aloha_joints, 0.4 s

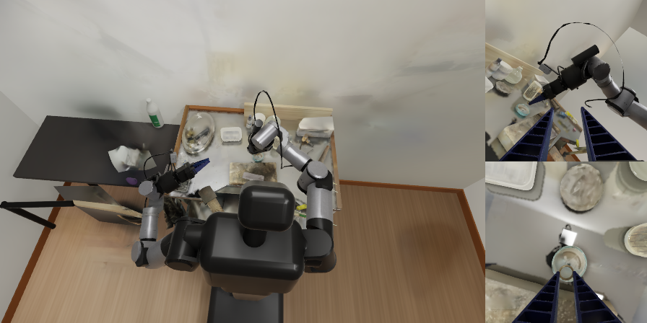R joints -92 -26 61 -58 -71 78 -58, 535 -13 57, 32 12 -94, 35 -94 0, 20. L joints 2 38 17 -100 141 64 133, 383 218 204, 54 -80 25, -67 -24 70, 40. Camera -190 26 1240, 49 3 -87, 8 -100 1
[0.037, 0.660, 0.303, -1.743, 2.454, 1.109, 2.317, 0.38, -1.599, -0.446, 1.072, -1.007, -1.238, 1.370, -1.020, 0.19]

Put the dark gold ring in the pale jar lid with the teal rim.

[0.037, 0.660, 0.303, -1.743, 2.454, 1.109, 2.317, 0.39, -1.588, -0.426, 1.078, -0.967, -1.229, 1.339, -1.040, 0.04]
